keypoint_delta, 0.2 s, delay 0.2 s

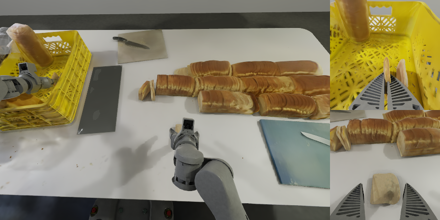R 72 645 263, 8 80 59, 99 1 -14, 110. L -672 642 597, -15 69 71, 98 -1 21, 3. Camera 721, -2 86 51, 100 3 0

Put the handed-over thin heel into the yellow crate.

R503504497496503498505501498 L497503501529499507468499494
